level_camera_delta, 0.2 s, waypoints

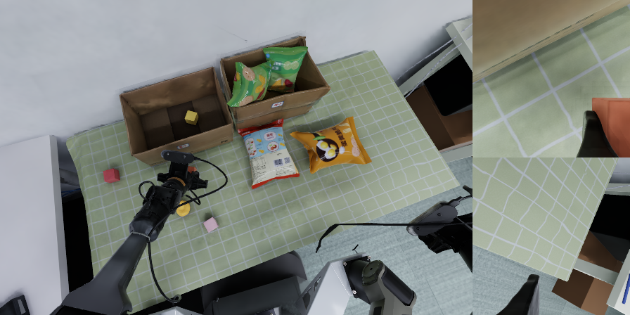R 468 508 24, 36 71 60, 43 -70 58, 100. L -150 707 137, 6 90 44, 99 1 -16, 33. Camera 763, 0 97 26, 100 0 0

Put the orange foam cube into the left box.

R500500500500500500501 L497478501500499499494
